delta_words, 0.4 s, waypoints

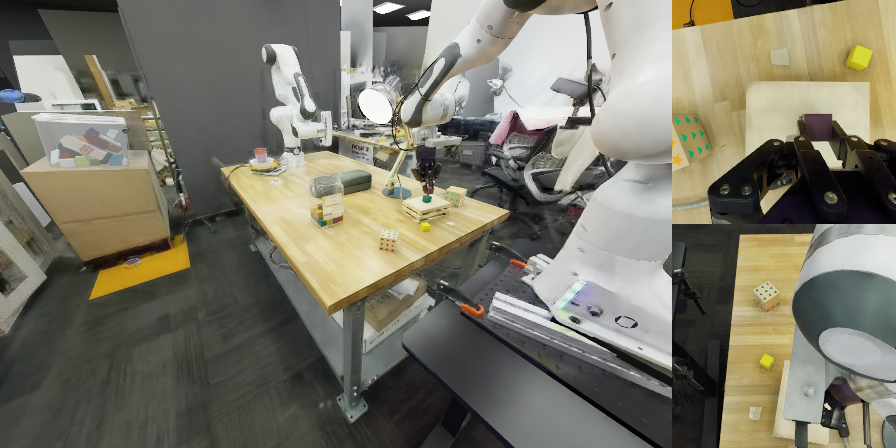R 360 341 882, 13 94 -31, -92 0 -38, 25. Camera 461, -1 49 87, 100 3 0

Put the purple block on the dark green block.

R down 13 tipaway 0 close 25
